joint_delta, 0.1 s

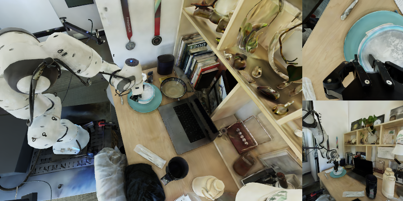R joints 2 8 22 -144 -10 152 74, 424 200 93, 1 -1 -100, 67 74 0, 36. Camera 415 -328 954, 9 50 -86, 98 -18 0

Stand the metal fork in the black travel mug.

R490458521510545444408501
